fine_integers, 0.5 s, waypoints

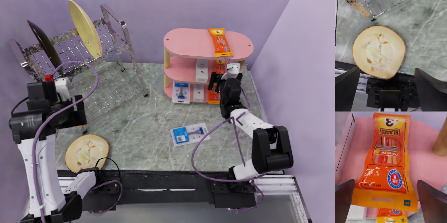R 460 -273 210, 99 -8 -14, -8 -100 1, 86. L 174 338 316, 62 11 -78, 17 -99 0, 77. Camera -172 13 941, 52 -2 -85, -1 -100 2
45975,-27305,21041,23305,-786,20188,8629,17424,33766,31570,-28977,-2479,-10249,7710

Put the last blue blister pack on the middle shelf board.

41346,-26996,25232,23218,-650,20487,8740,17409,33743,31545,-28999,-2487,-10223,7736
